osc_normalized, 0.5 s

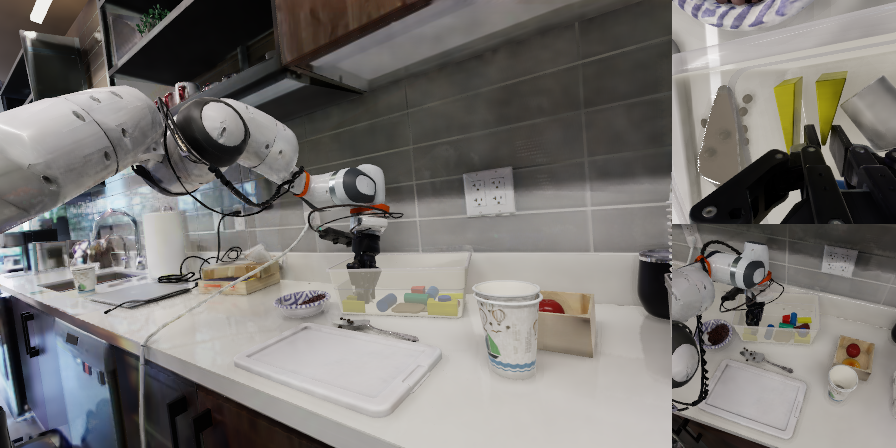R 701 -28 32, -31 0 -95, 95 1 -31, 14. Camera 11 -502 268, 79 61 -5, 61 -79 -11

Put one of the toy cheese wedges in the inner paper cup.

[-0.004, 0.002, 0.084, -0.002, -0.003, -0.005, 1.00]
